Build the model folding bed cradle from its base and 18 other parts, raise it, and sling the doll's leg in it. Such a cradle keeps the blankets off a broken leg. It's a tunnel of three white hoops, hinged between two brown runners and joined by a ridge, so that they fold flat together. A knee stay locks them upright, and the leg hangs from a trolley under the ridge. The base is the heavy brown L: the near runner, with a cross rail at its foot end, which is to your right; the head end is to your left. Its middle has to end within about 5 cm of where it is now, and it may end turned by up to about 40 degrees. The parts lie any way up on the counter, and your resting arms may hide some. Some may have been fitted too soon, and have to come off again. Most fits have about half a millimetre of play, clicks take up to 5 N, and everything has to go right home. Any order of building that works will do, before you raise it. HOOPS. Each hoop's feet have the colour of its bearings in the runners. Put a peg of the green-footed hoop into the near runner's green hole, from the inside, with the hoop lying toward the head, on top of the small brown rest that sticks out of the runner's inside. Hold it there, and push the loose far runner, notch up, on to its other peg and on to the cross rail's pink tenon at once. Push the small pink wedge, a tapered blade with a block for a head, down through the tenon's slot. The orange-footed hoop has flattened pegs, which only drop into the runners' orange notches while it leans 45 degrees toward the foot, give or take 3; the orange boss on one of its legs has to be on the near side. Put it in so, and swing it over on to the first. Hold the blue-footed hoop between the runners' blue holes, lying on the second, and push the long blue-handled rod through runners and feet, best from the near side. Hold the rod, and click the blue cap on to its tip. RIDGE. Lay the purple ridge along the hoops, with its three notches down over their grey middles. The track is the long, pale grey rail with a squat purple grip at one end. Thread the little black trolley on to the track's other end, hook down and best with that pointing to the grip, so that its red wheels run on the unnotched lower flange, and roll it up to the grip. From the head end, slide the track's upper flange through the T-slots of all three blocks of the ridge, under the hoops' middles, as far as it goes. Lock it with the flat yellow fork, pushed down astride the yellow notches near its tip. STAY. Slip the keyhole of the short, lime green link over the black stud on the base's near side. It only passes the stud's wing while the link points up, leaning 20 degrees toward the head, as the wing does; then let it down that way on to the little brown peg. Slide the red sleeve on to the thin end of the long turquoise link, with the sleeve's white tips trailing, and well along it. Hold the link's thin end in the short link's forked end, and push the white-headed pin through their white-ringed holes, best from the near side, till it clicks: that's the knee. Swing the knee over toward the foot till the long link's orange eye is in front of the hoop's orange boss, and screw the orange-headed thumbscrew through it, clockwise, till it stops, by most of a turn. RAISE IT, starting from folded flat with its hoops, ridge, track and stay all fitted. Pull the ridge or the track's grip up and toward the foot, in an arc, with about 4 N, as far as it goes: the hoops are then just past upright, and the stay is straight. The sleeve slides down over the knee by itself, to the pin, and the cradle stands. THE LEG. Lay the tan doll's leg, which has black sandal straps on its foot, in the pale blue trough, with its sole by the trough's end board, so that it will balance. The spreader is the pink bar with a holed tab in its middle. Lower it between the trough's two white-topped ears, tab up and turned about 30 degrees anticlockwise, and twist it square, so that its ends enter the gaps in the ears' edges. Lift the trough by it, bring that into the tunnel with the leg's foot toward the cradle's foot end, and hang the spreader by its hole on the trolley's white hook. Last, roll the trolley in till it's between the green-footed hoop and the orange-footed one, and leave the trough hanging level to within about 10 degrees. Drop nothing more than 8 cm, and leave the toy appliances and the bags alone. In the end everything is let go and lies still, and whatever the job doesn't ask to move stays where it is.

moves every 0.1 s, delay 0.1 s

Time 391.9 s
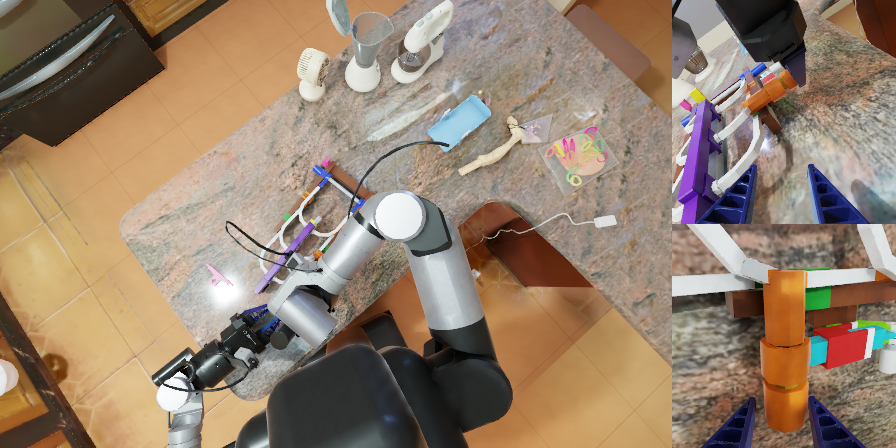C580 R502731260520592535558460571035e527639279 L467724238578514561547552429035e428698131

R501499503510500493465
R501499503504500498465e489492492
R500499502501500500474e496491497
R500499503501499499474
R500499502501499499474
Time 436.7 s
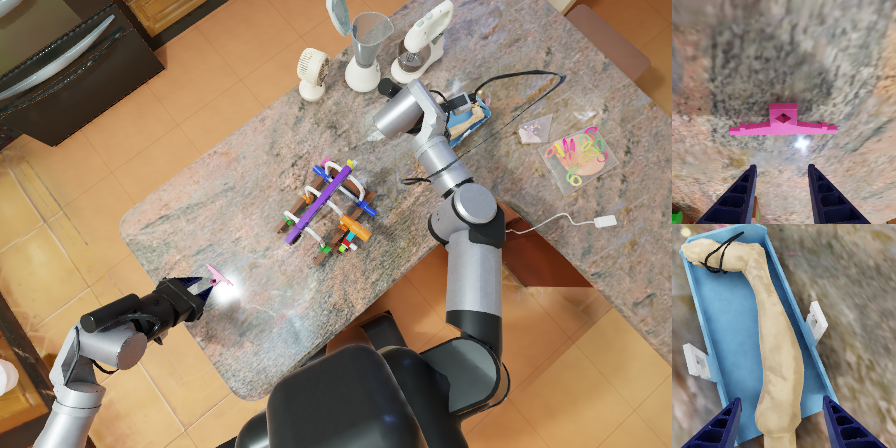C580 R578728356561576521535498406063e561661284 L417728253526591533421500562036e387655163

R501490505498487507528
R510495506497487507516
R506496506497489506505
R505497505498491505500
R503498502500495503500
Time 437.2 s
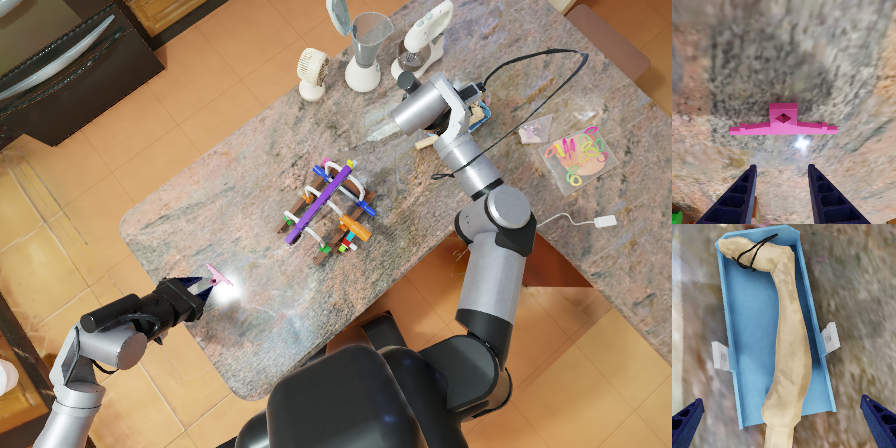C580 R580723358549583528552498415100e573658282 L417728253526591533421500562036e387655163

R502499501499496502500
R501499503498494503500
R505497504499494504500
R506497503499494504500
R504498502499495503500
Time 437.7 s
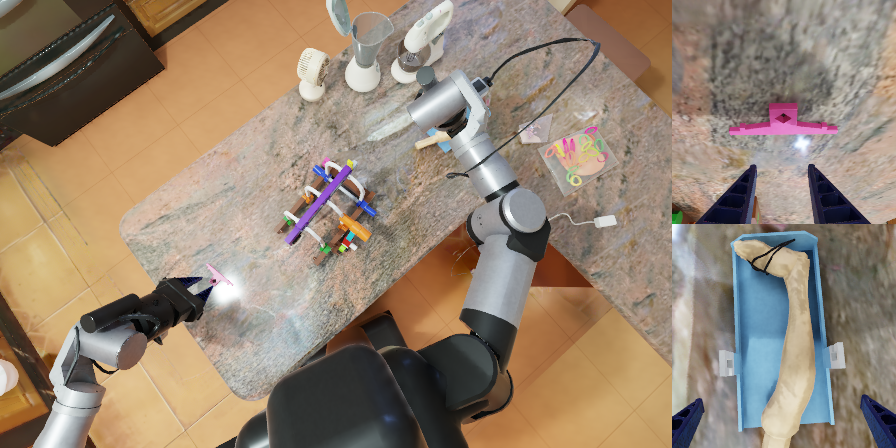C580 R582722360541586531561500421100e578656281 L417728253526591533421500562036e387655163

hold
hold
hold
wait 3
R503510503
R506518506
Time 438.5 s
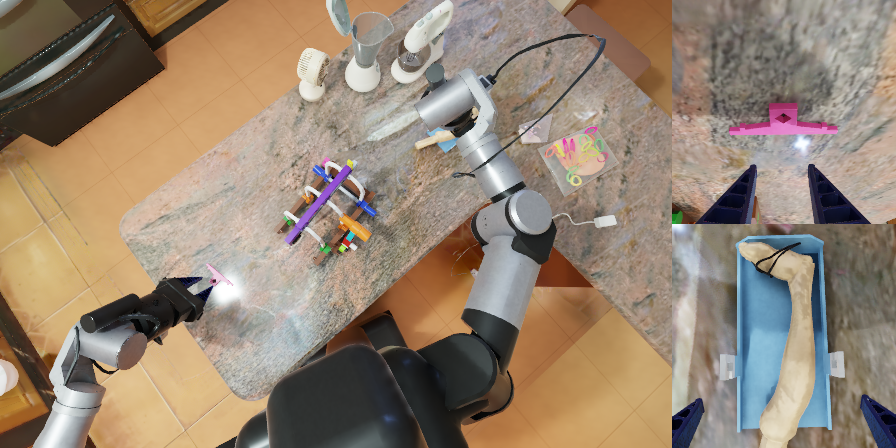C580 R582722361538587532563501423100e580656280 L417728253526591533421500562036e387655163

R509520504
R508516503
R507512503
R505510503
R505507503
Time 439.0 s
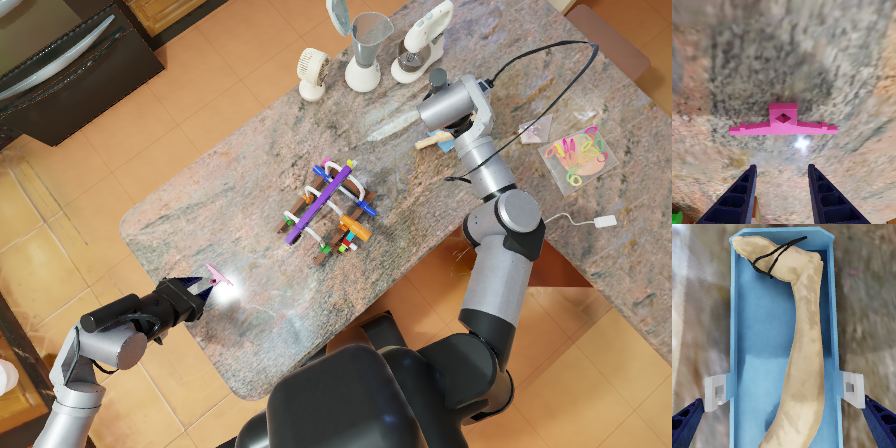C580 R585730363538587532563501423100e577659281 L417728253526591533421500562036e387655163

R503506503
R503505502
R503505502
R503505502
R502503502
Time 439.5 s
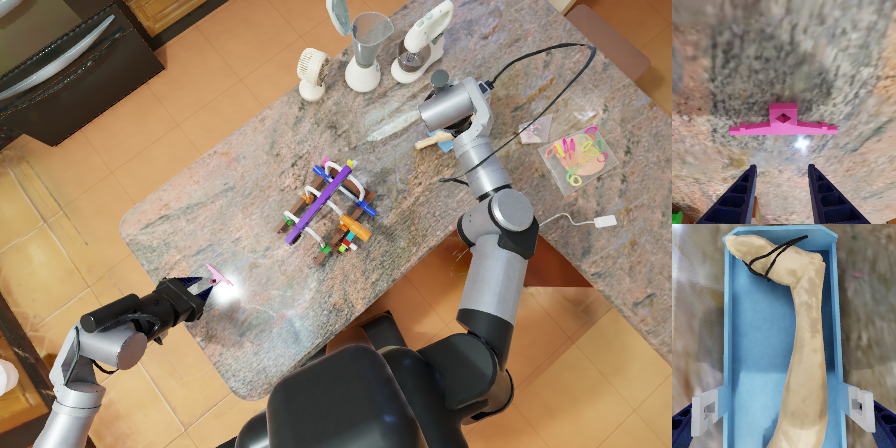C580 R587734364538587532563501423100e575660281 L417728253526591533421500562036e387655163

R501501501
hold
R501499501500499499460
R501500501500499499460
R501500501500500499460
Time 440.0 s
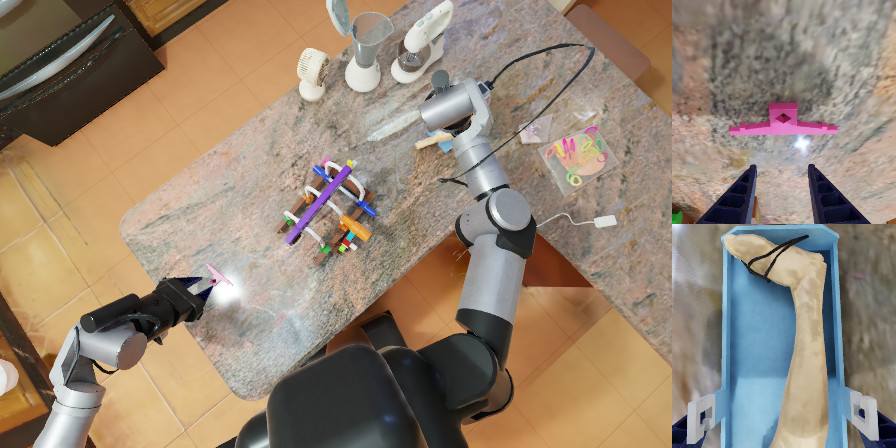C580 R587734364538587532564500423087e574660281 L417728253526591533421500562036e387655163

R500499500500500500460
R500499500500500500460
R500500500500500500460
hold
hold
